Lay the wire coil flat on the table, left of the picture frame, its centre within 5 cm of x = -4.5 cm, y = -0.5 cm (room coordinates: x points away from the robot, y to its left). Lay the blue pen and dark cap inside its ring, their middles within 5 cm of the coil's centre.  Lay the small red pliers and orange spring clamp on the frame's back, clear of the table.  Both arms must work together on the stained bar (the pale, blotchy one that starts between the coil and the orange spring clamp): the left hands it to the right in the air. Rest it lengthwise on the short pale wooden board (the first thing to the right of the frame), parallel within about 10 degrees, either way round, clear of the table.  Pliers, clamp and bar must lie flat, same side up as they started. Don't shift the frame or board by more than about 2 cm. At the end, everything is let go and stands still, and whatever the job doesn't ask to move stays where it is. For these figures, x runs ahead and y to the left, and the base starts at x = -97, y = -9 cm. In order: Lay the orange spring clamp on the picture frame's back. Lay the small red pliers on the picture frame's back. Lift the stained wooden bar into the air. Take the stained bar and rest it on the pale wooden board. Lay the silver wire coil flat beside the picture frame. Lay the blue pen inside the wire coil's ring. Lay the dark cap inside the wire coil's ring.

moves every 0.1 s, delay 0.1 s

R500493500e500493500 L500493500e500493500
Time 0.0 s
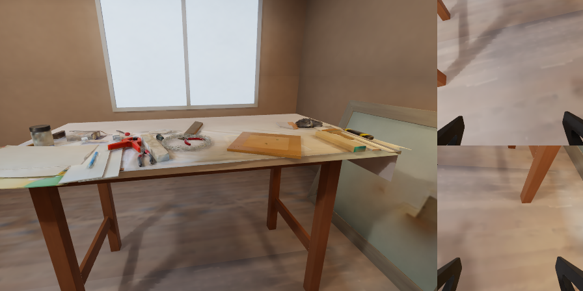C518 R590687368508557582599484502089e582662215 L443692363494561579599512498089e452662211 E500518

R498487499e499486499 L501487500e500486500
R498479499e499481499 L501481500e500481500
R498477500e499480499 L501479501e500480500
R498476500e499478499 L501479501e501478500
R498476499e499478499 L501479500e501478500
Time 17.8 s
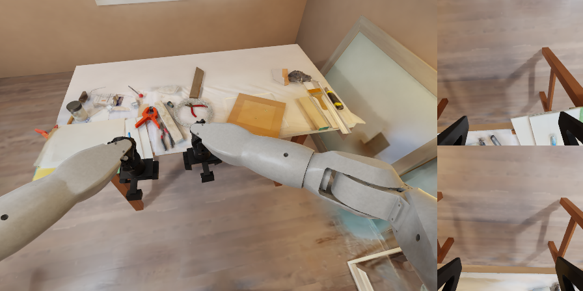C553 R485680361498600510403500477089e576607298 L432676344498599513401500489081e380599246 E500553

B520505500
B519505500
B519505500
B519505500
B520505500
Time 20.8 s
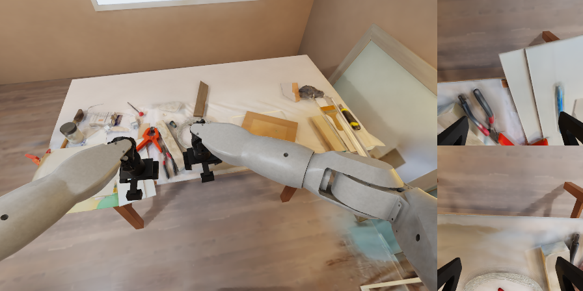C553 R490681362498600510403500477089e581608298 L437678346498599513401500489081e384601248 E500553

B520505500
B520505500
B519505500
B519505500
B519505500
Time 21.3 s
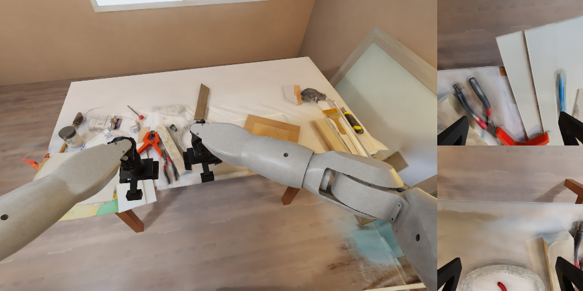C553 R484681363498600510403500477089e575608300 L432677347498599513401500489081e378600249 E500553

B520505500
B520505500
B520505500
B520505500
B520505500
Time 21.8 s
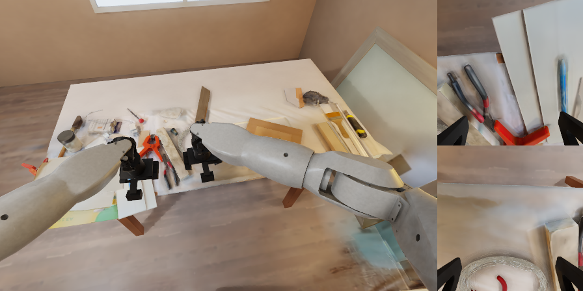C553 R488685362498600510402500478089e578612298 L435681346498599513400500490081e381605248 E500553

B520505500
B519505500
B519505500
B519505500
B520505500
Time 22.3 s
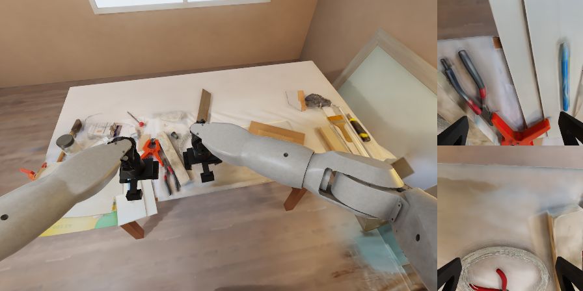C553 R483681360498600510402500479089e574608295 L431677345498599513400500491081e376600247 E500553

B520505500
B520505500
B520505500
B519505500
B519505500
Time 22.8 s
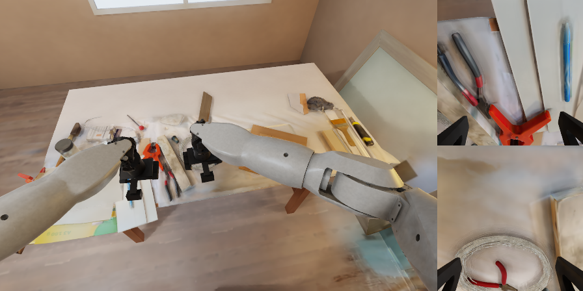C552 R488684362498600510403500477089e579611299 L435680346498599513401500489081e382604248 E500553

B519505500
B520505500
B520505500
B520505500
B520505500
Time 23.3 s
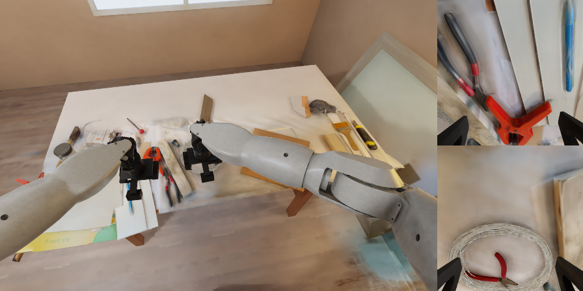C554 R484685357498600510403500477089e576612294 L432682340498599513401500489081e379605242 E500553

B520505500
B520505500
B520505500
B519505500
B519505500
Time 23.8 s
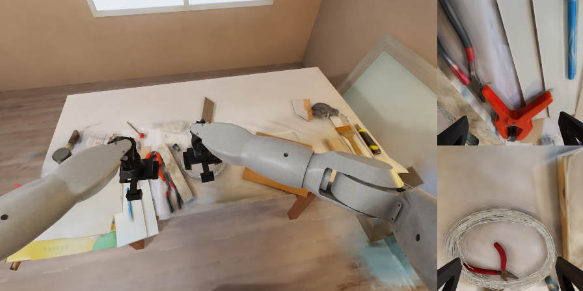C552 R484680364498600510402500479089e575607299 L432677348498599513400500491081e377600251 E500553

B519505500
B520505500
B520505500
B520505500
B520505500
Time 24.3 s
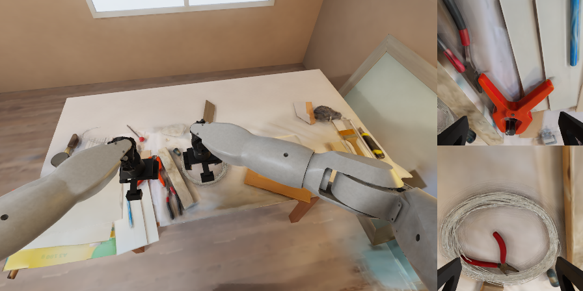C554 R485683358498600510402500478089e576610294 L433679342498599513400500490081e378603244 E500553

B519505500
B519505500
B519504500
B520504500
B520505500
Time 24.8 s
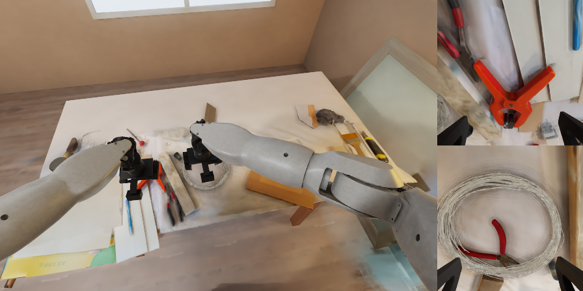C552 R485680363498600510402500478089e576607299 L433676347498599513401500490081e379599249 E500553

B520505500
B520505500
B520505500
B520505500
B519505500
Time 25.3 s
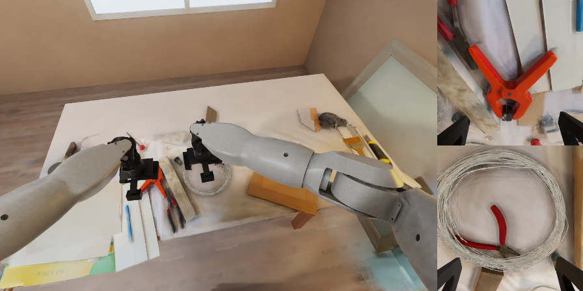C553 R485680362498600510402500478089e575607298 L432677347498599513400500490081e378600249 E500553

B515504500
B510503500
B505502500
hold
hold
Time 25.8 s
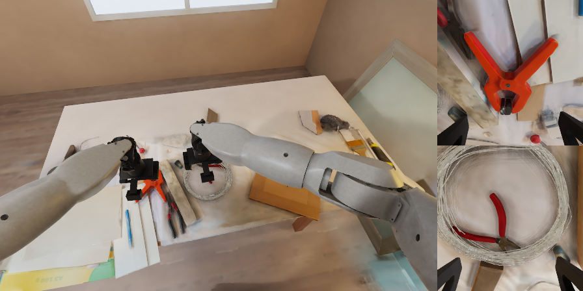C553 R481681360498600510403500476089e573608297 L429678343498599513401500488081e377601244 E500553

hold
R502510502500500500460 L500510503501502500500
R503521504500500500460 L501521507501504500500
R506535506499501499460 L501537508500505500500
R506546503499501499478e485502498 L506547507499506499500e515508516
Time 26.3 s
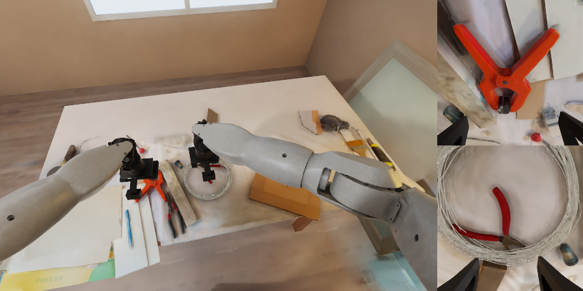C553 R483685363497599511403500477047e572608297 L428682346498599516400499492081e378602245 E500553

R503541499499500500494e486501499 L506543503498504500500e512503516
R501528500 L502529504
R498513503 L499511511
R498505503 L499510504
R498504499 L500506500e498491507
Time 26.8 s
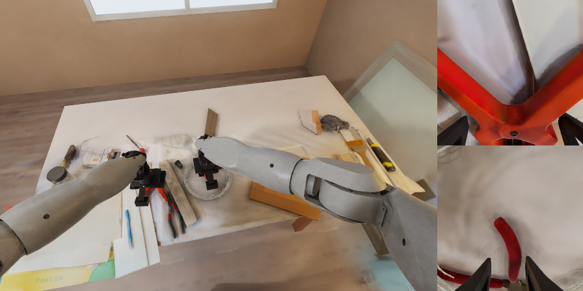C553 R485702363498600509403500477032e567611295 L430699347499599514400500497081e383606250 E500553

R499504499 L500502499e496488508
R500503500 L499496502
L500498501
hold
hold
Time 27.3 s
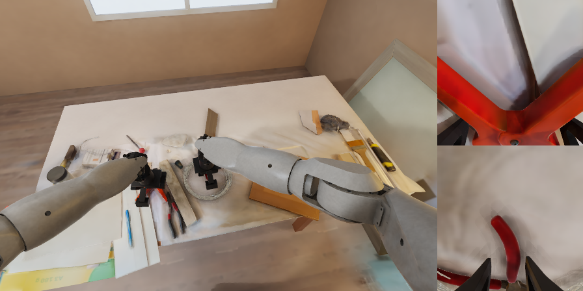C553 R484703363498599510403500477032e566611295 L430701347499599514400499497081e383604252 E500553

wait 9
R500499500500500500468 L500498499500500500460
R500499500500500500468 L500498499500500500460
R500498500500500500482 L499498500500500500460
R501498500500500499487 L498499500500500500460
R500499500500500500487 L499499500500500500460
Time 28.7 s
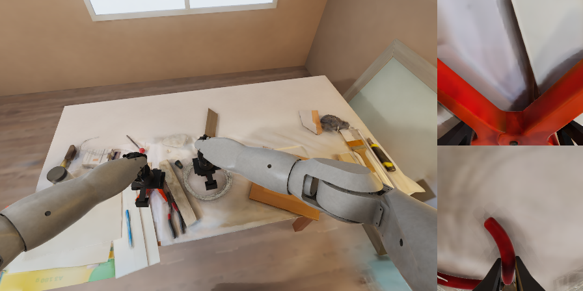C553 R484703363497599510403500477014e566611295 L430701347499599514400499497074e383604252 E500553

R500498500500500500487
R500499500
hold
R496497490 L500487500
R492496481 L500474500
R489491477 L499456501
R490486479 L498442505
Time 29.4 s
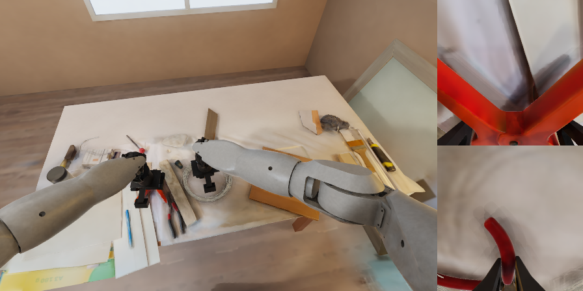C553 R483702359499599511403501477014e567611295 L431697344499599512400500497073e381602251 E500553

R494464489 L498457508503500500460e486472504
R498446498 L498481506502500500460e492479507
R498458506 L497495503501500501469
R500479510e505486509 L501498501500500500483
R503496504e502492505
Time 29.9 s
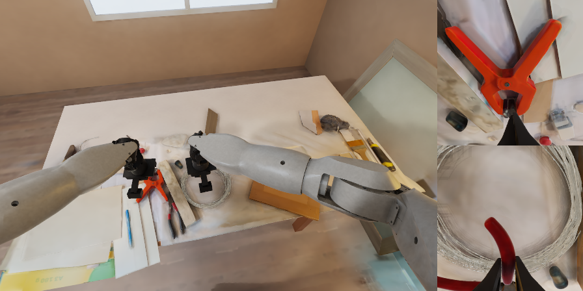C553 R480687355498599510403500477013e573609296 L429683347499599515400499496000e376593252 E500553

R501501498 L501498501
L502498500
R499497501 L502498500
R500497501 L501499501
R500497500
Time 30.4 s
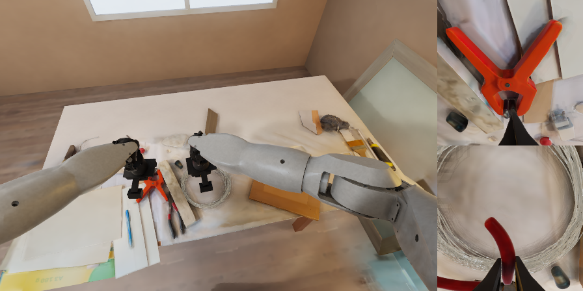C553 R480688354498599510403501476013e573608297 L429683347499599515400499496000e376593252 E500553

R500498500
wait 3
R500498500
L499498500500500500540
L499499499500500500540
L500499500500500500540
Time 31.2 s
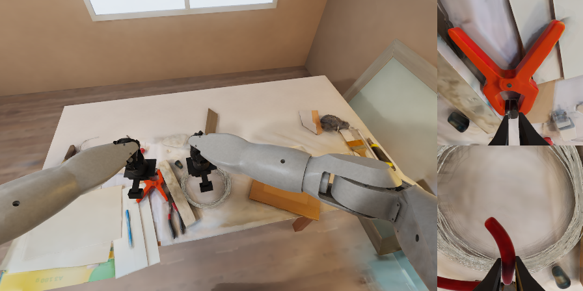C553 R481688354498600510403501477013e574608297 L430683347499599515400499496020e376594252 E500553

L500498500500500500540
L500498500500500500537
L500499500500500500522
L500499500500500500508
hold
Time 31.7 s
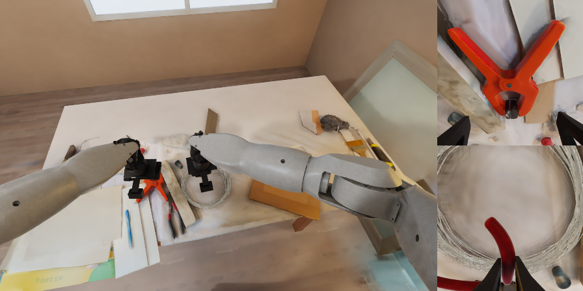C553 R481688354498600510403501477013e574608297 L430683347499599515400499496078e376594252 E500553

hold
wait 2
L501513500500497500500
L502528499500495500500
L505538497499497500500
L507541494498499499500
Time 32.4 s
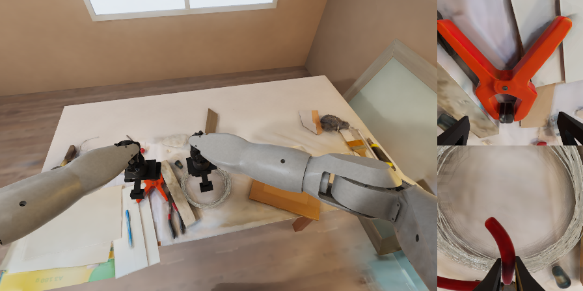C553 R481688354498600510403501477013e574608297 L429689348498599516400499492079e378596253 E500553

L505529497e509506507
L502517500e505500507
L500502505
L499498505
L500498501
